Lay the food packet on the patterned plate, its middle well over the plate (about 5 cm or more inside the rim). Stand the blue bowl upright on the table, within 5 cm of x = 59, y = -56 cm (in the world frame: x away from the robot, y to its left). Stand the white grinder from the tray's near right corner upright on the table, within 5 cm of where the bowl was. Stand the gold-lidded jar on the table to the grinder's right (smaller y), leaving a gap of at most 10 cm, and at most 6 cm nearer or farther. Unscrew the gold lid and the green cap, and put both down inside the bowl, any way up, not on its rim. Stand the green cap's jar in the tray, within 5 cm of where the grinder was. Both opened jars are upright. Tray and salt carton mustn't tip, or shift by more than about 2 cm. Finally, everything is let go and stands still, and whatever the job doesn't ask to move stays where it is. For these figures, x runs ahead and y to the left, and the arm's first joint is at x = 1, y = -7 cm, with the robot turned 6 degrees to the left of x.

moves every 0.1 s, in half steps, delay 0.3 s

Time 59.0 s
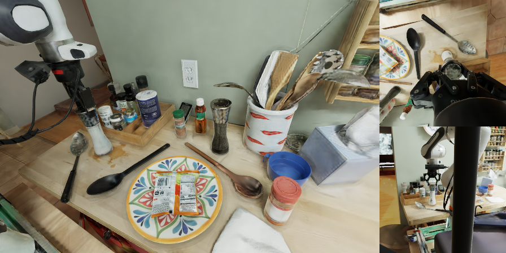C536 R409571373497600499423499563065e385454269

R503496501
R498496501
R498496501
R498496501
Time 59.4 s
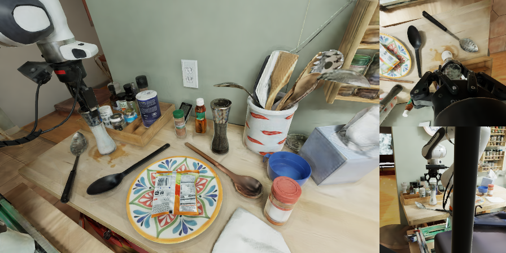C536 R411571374499600500423499564065e385454269

R500496500
hold
hold
hold
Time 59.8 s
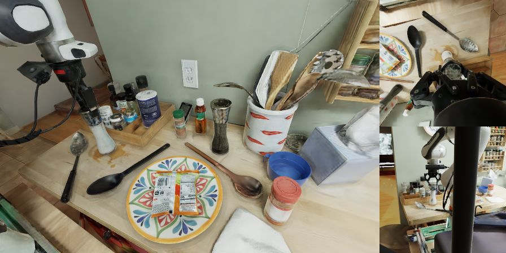C536 R411571374500600500423500564065e385454269

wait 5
R499506498
R499512498
R499512498498500501524
R499512498498500501524
R499512498498500501524
R499512498498500501517
R499514496498500501508
